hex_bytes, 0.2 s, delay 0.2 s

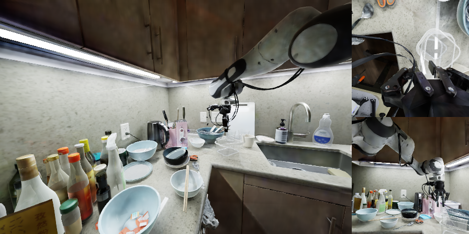R 333 212 730, 8 100 0, 50 -4 87, 35. Camera 572, -1 15 99, 100 5 0

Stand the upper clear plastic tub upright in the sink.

7F38238087FE7F681B991
